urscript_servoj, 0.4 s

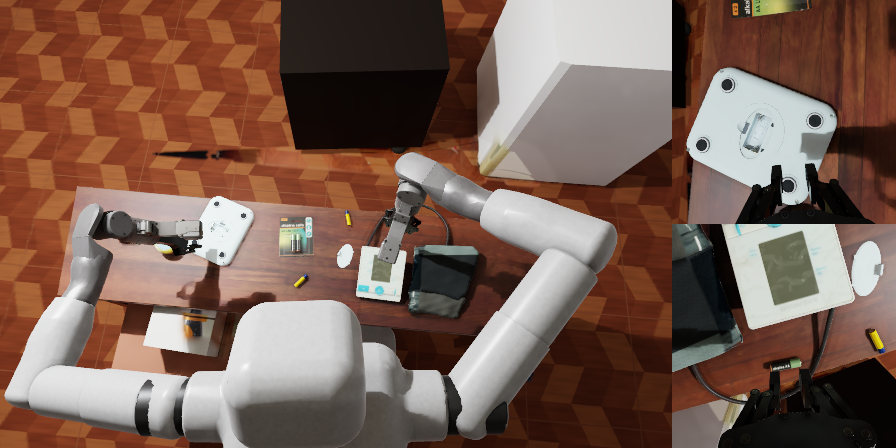R joints 105 39 -128 -95 4 -20 60, 387 -185 124, -8 2 -100, 34 94 0, 18. L joints -12 68 24 -91 -7 3 -71, 377 335 79, 12 -47 -88, -99 -3 -11, 23. Camera 48 -38 1214, 31 1 -95, -1 -100 -1
servoj([1.8319, 0.6784, -2.2350, -1.6600, 0.0623, -0.3427, 1.0394]) # right
rq_move(190) # right
servoj([-0.2171, 1.1938, 0.4161, -1.5846, -0.1235, 0.0504, -1.2411]) # left
rq_move(176) # left

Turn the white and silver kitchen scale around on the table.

servoj([-0.4341, 1.0810, 0.5693, -1.4860, 0.0036, -0.0080, -1.3616]) # left
rq_move(202) # left
